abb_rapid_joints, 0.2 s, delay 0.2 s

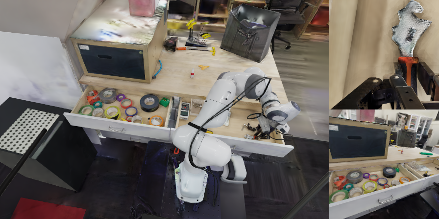R joints -20 52 -37 -103 46 124 -2, 348 -444 -131, -4 27 -96, 99 14 0, 22. Camera -397 102 973, 63 9 -77, 14 -99 0
MoveAbsJ [-19.8,52.1,-37.2,-103.4,46.2,124.4,-1.7], vmax, fine, tool0;
g_MoveTo 22.3;

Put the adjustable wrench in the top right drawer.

MoveAbsJ [-20.0,51.8,-37.3,-103.7,46.3,125.7,-2.3], vmax, fine, tool0;
g_MoveTo 0.2;
